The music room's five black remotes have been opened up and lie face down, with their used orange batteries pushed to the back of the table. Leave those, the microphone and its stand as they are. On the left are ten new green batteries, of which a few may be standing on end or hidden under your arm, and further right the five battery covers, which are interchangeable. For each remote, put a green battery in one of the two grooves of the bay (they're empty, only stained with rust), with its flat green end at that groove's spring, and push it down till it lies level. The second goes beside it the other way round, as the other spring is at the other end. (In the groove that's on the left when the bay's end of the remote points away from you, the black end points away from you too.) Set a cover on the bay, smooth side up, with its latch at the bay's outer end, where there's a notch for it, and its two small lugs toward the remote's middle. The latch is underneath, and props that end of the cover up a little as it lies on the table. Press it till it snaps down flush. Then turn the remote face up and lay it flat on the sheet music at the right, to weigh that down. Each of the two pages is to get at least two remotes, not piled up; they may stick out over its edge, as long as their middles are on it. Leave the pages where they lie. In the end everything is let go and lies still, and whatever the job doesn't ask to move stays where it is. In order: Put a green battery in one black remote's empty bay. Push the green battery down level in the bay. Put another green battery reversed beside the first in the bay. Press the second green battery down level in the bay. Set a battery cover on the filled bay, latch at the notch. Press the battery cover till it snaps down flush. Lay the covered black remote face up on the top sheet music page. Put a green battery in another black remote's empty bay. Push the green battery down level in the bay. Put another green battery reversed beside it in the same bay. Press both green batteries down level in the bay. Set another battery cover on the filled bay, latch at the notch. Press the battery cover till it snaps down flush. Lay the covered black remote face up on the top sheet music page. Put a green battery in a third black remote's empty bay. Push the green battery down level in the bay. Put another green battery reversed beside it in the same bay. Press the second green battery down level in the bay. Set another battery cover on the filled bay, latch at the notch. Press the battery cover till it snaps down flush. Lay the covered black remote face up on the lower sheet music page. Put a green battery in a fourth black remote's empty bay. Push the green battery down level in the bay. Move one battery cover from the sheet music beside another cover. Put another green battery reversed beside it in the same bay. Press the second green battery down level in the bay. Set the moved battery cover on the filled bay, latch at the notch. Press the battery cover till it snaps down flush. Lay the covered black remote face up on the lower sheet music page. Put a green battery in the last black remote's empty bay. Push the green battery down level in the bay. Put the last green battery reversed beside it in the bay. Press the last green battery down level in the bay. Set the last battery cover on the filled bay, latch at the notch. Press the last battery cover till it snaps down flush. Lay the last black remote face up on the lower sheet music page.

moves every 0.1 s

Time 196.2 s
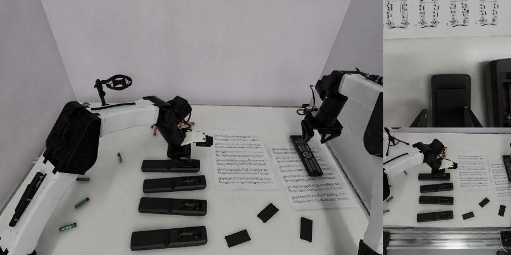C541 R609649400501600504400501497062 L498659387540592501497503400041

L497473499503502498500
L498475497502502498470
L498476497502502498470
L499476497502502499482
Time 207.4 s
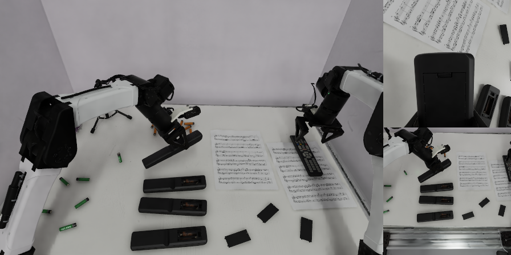C541 R602645398489599501401489498093 L494638385559580491535465413048

R453465490502501523500 L514471508500489482490
R448470488503502526500 L514468509499488482490
R457477489502502522500 L514467510501491483490
R455484487501502523500 L514467509500491483490
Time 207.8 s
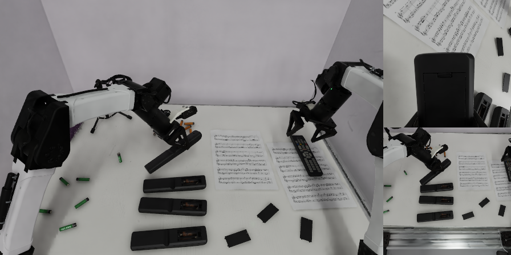C541 R591639394470595502405470499093 L495639385565576493543456421048

R452488490502502525500 L513468509499490484490
R459491492502501521500 L512469508501492485490
R454487494503501523500 L512469508500492485490
R451484497505502526500 L513468508500491484490
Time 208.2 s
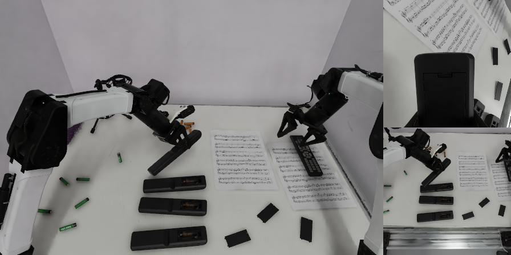C541 R581639391454589500411454501093 L496639385568573494549449429048

R459485496504502522500 L512468508501493485490
R455484495504502525500 L512468507501492485490
R452482497504502527500 L512467508500491484490
R459484497504502523500 L511467507501493485490
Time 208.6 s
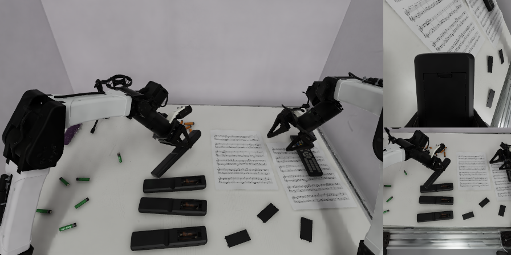C541 R570639388438579501421438503093 L496639385571570496553441439048

R455482496504502525500 L512467507500493484490
R452479498504502527500 L512466508500493484490
R461480498504502524500 L511467507502494485490
R457478498504502526500 L511467507501494485490
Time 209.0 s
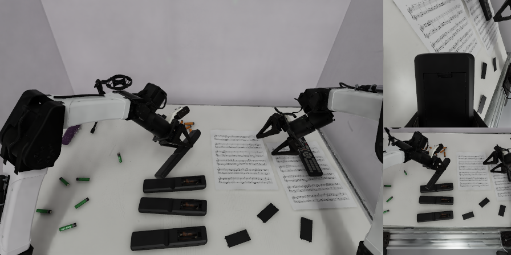C541 R559639385425566502434425505093 L497639385574567497556435449048

R454478498504502528500 L512465507500493484490
R462479498503501524500 L511465507502495485490
R457475498503501526500 L511466507501495484490
R455471499503501529500 L511465507501494483490
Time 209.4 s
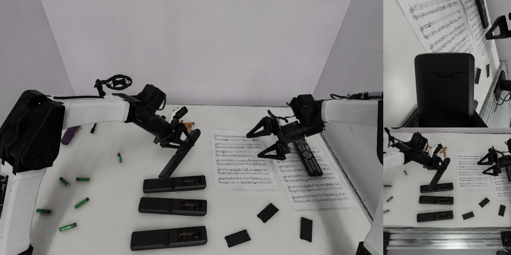C541 R548639383415552504449415508093 L498639385577563498557429458048

R464474498503501525500 L510465507502495484490
R460469495503500527500 L510464507502495484490
R458464497505500529500 L511462508502495482490
R465466495505499526500 L510463507503496483490
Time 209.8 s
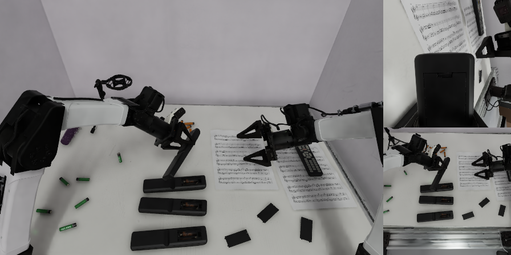C541 R537638380406535507467407514093 L499639385581559499556423469048

R461465490506497527500 L510463506503495483490
R459465488509496528500 L511462507503495482490
R466470488508496524500 L510462506504496483490
R461482487508496521500 L510461506505496482490
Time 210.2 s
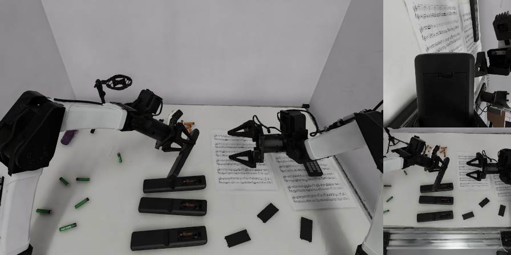C541 R527632378401515507486402511093 L499639386584555501553418479048

R458492487508497517500 L510461506505496482490
R456497488508498515500 L509460506505496482490
R456498493509500510500 L510459506505496481490
R458499498509501506500 L510458506505495480490
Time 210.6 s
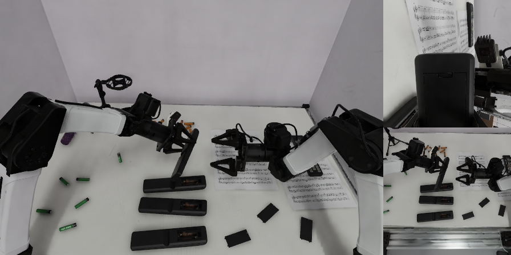C541 R513636372400505502495401509093 L500639386587549504549414487048

R465496504509502504500 L509458505506496481490
R469491508509502503500 L509458505506496480490
R474493507508502503500 L510456505507495479490
R481497506506502502500 L509456504508497481490
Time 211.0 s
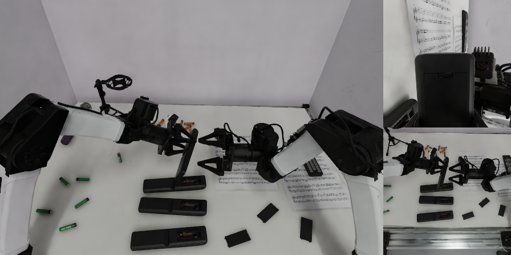C541 R504634372400503502497400505093 L500640386590543508543410497048

R488500504505501502500 L509462504508497482490
R494501503504501501500 L509466504508497483490
R496499504504501501500 L508472503507497484490
R496498504505501502500 L508477502507498486490
